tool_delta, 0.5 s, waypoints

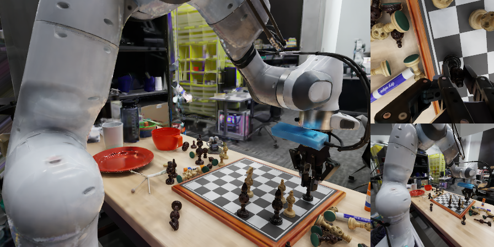R 334 335 615, 0 100 0, -45 0 89, 21. Camera 409, 0 25 97, 100 1 0

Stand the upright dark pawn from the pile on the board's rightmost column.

R498501518500500500480
